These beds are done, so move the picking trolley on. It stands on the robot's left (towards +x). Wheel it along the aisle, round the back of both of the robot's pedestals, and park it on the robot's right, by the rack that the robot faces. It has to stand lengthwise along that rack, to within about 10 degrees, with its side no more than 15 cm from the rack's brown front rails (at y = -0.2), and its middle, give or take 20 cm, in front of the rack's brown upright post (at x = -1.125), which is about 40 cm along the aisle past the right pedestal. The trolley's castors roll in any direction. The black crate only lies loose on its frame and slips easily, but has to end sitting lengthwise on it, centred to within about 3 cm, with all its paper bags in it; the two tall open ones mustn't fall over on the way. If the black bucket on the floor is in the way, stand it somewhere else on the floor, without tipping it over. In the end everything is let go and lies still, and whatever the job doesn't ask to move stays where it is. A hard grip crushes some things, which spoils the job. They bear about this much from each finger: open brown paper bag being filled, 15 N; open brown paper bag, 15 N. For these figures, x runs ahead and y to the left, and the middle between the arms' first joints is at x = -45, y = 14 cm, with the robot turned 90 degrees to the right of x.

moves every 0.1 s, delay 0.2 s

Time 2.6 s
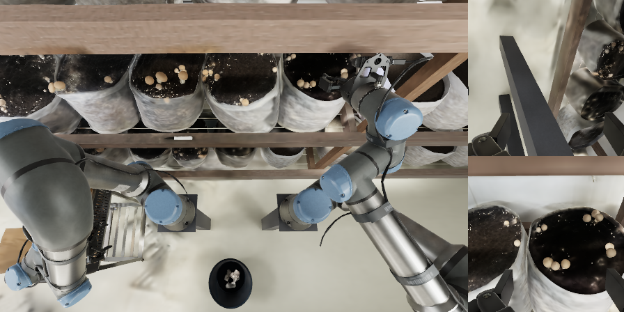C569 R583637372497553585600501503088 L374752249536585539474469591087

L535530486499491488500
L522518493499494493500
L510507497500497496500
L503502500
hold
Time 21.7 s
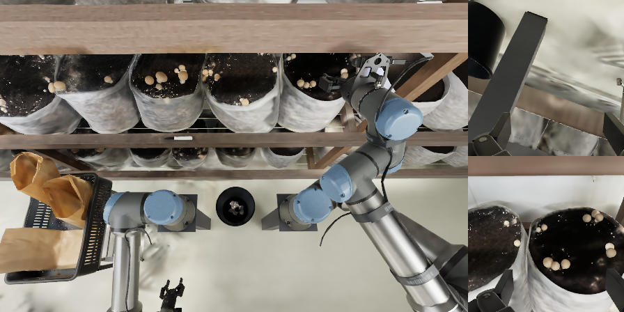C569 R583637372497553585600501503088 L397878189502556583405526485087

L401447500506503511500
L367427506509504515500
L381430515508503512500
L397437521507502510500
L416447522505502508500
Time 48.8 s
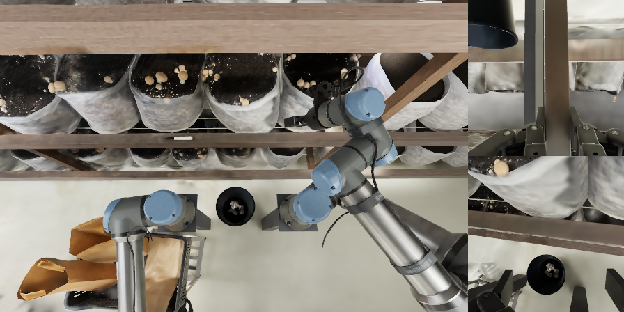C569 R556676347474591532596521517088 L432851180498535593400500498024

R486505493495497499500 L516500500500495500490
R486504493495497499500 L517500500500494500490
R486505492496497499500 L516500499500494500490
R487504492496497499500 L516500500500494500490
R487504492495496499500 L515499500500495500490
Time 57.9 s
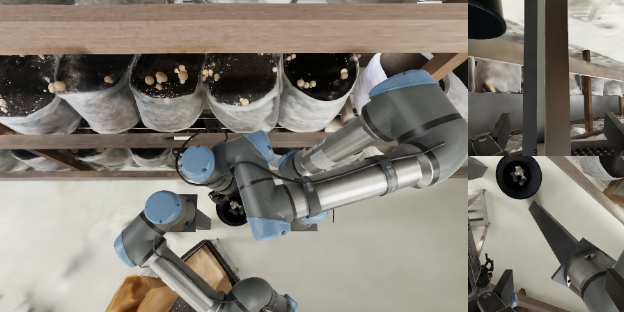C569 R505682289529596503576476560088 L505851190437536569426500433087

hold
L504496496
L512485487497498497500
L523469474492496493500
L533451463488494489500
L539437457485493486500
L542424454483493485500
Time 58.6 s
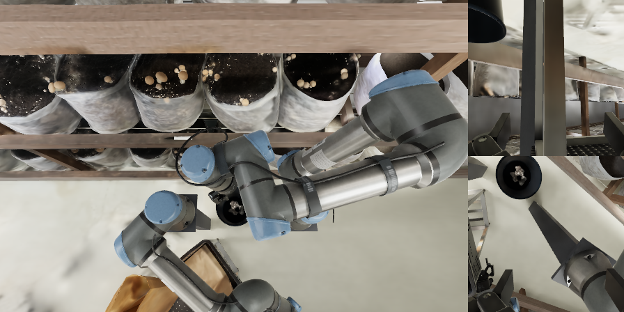C569 R505682289529596503576476560088 L512842182438546563429500430087

L540415455481493484500
L537410458480493484500
L530410465481493484500
L524416472482494486500
L517427479485495488500
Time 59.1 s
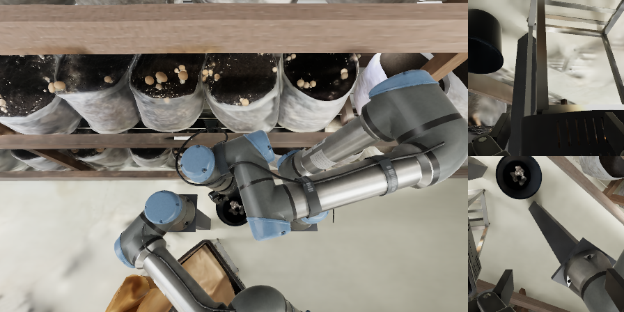C569 R505682289529596503576476560088 L530804162448576539437496423087

L511443485488496491500
L506464492492497494500
L502484497497499497500
L501496500
hold
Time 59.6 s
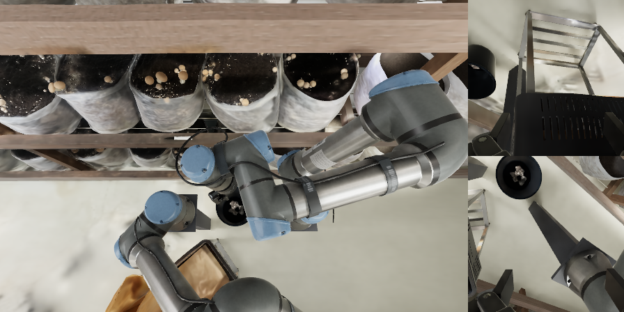C569 R505682289529596503576476560088 L535780155458588522440491420087

hold
hold
L495495498500501501500
L479479491501505500500
L456455482501510500500
L429431476502515499500
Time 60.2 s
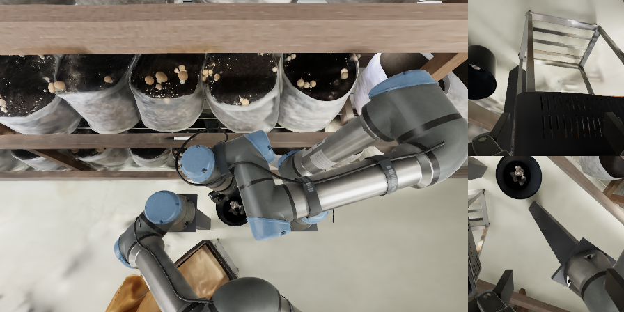C569 R505682289529596503576476560088 L533778154457587523439491421087

L406412478503519500500
L384398486504523499500
L421431495503516499500
L412427506503517499500
L394416522504521499500
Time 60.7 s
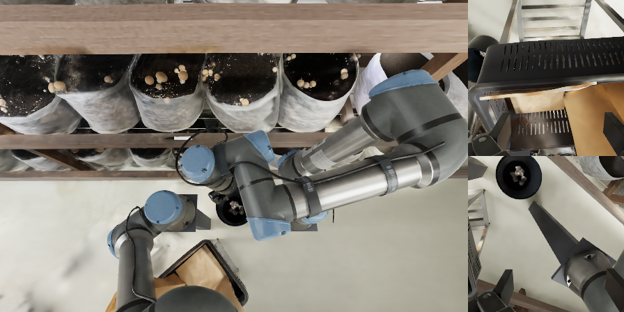C569 R505682289529596503576476560088 L492741146468587538419495442087

L406425520503518499500
L408428536502519498500
L400423556503522498500
L411432551503520498500
L424440562503519498500
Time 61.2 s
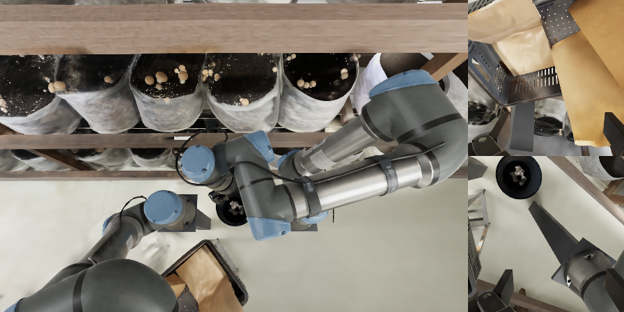C569 R505682289529596503576476560088 L444703161485585551404500472087

L426439579503521497500
L435446571502519498500
L452456572501517498500
L459459580502518498500
L453450605502523497500
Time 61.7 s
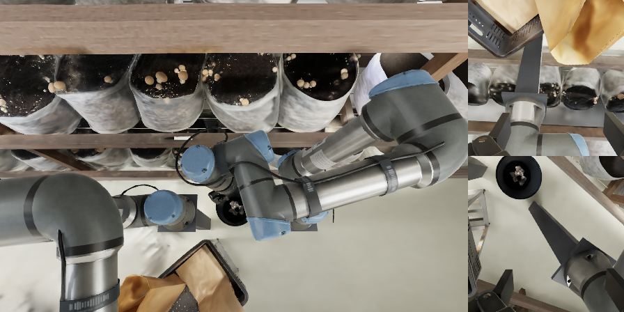C569 R505682289529596503576476560088 L417680191503583556400504500087

L471463588502519497500
L484476568501514498500
L493486542501508498500
L498495519500504499500
L500499505
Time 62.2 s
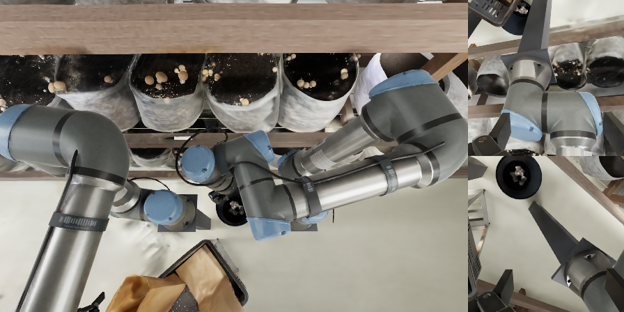C569 R505682289529596503576476560088 L405666223519582555403507524087

hold
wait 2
R500501498500498499500
R499502493500494497500
R497504484500488493500
R495506475500481489500
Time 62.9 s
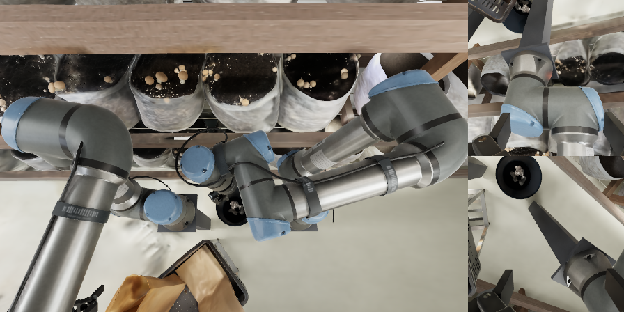C569 R505683287531595504573474563088 L405666224520582554403507525087

R495508466500474485500
R496510458500469481500
R498511450500464478500
R502512443500461475500
R507513437501458472500
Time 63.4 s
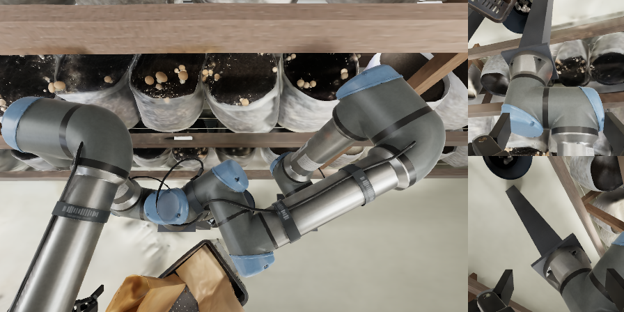C569 R504686272548586520535461585088 L405666224520582554403507525087

R512514433503457469500
R519515430505455466500
R526515428507455464500
R535516427509456462500
R543518428513459462500
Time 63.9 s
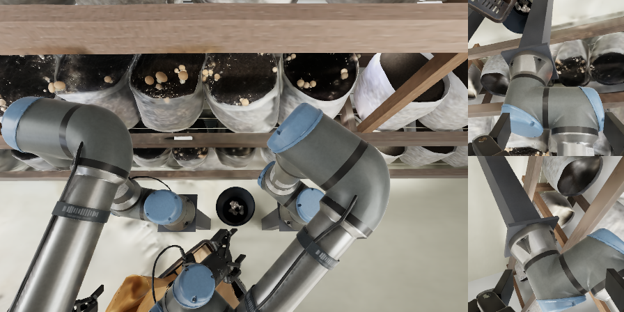C569 R511692242555556562453459578088 L405666224520582554403507525087

R551520431516462462500
R559521435519464464500
R565522441522467466500
R571523448524471469500
R574525456527475472500
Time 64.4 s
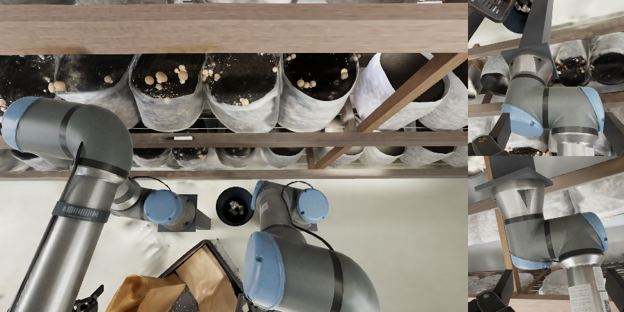C569 R538702209520503598402494520088 L405666224520582554403507525087

R576526464527478476500
R575527473528481480500
R573526481526485485500
R568526489525488488500
R561524494522490492500
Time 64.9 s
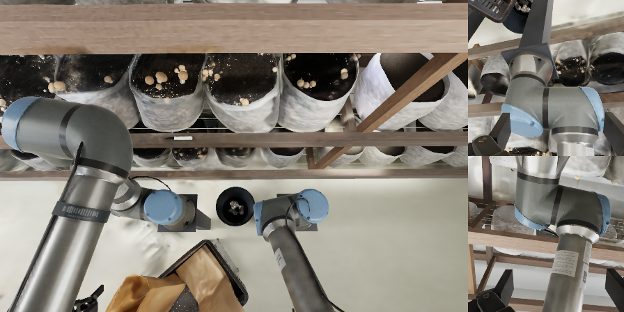C569 R569712196486463592403523494088 L405666224520582554403507525087

R552522499519492494500
R542518501515494497500
R531514502511496498500
R519508502507498499500
R508504501503499500500
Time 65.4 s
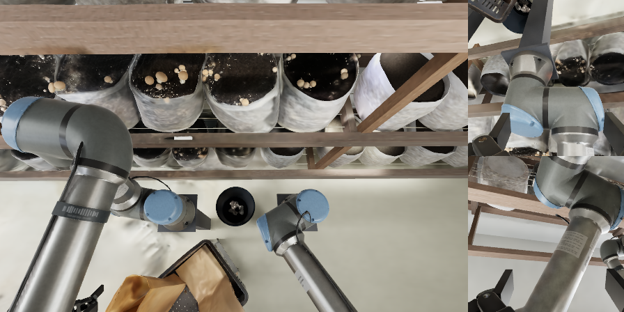C569 R592722195471441575406533490088 L405666224520582554403507525087

R502501501
hold
hold
hold
R494509497499499499500
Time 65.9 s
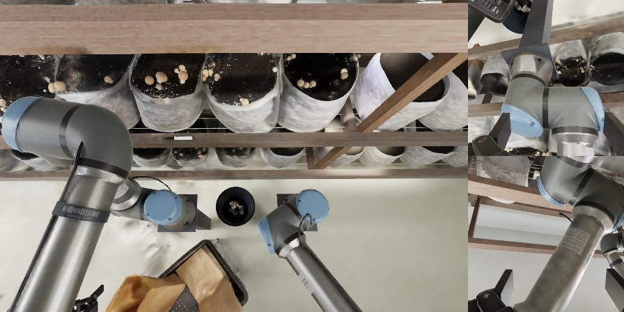C569 R594723196470439574406534490088 L405666224520582554403507525087

R479534490495496497500
R456570481489492495500
R434606474483489494500
R417635470478486494500
R443594480484490497500
R437603480481490498500
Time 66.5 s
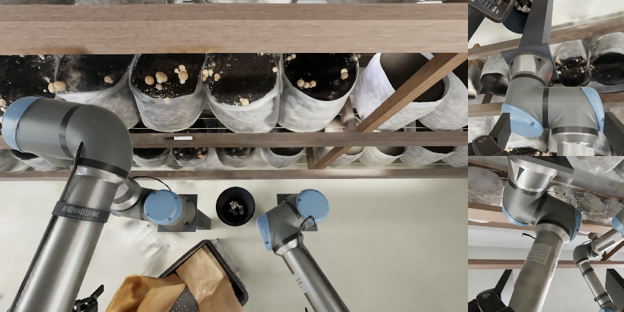C569 R570762186455459579412537469088 L405666224520582554403507525087

R426622479475489500500
R434607481478491500500
R437601485478491503500
R433605486476491504500
R442591488479493504500
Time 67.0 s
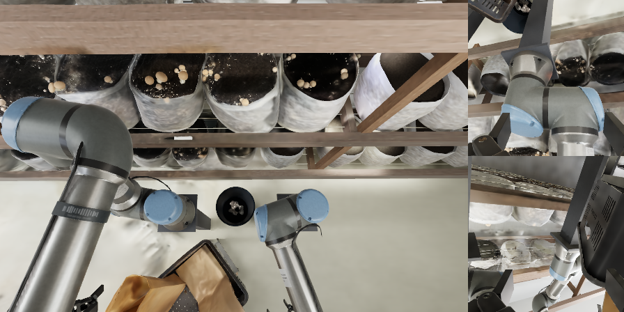C569 R546801178444482581418526449088 L405666224520582554403507525087

R451573492482495504500
R459561494484496504500
R458561494484496504500
R482526499493498502500
R495506500
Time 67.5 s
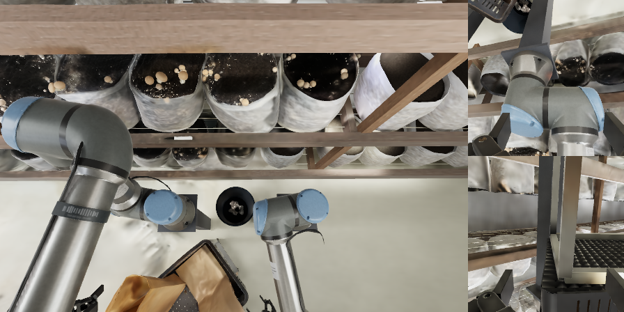C569 R521840173436504577423501436088 L405666224520582554403507525087

hold
hold
hold
hold
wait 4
R489502510
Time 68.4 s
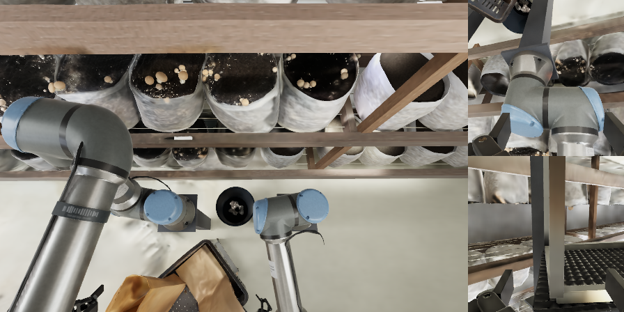C569 R520842173436505577423500436088 L405666224520582554403507525087

R466505535
R447505559
R453502558
R476499532
R494499509
hold
